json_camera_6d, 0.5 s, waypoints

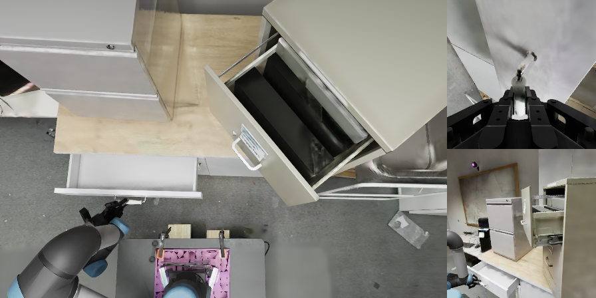R -417 229 1479, 63 -55 55, 1 -70 -72, 12. Camera 1414, 0 -20 -98
{"arm": {"position": [-0.417, 0.229, 1.479], "rotation": [-0.774, -0.463, 0.433, 0.015, -0.696, -0.718], "gripper": 0.012}}

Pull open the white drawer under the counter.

{"arm": {"position": [-0.417, 0.267, 1.468], "rotation": [-0.773, -0.464, 0.432, 0.011, -0.691, -0.723], "gripper": 0.000}}
